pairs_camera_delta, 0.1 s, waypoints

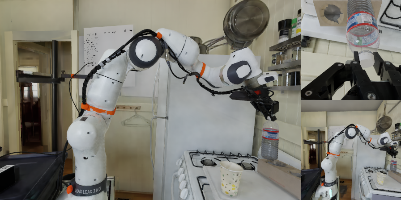R 551 81 730, 48 87 11, -10 -7 99, 27. Camera 476, 4 -100 -7

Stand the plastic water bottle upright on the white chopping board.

position x=-46 y=+55 z=-9 rotation rx=-0.2 ry=-0.2 rz=+1.7 grip=-27
